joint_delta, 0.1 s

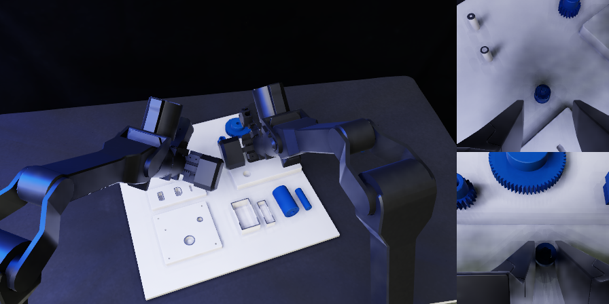R joints 11 116 70 -4 0 0, 493 -150 35, 63 13 -77, 20 -98 0, 10. L joints -29 113 74 -11 0 0, 440 6 68, 56 -32 -77, -49 -87 0, 29. Camera -109 -10 734, 65 -8 -76, -14 -99 -1

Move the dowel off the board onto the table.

R499474519454499499496 L500500500500500500501
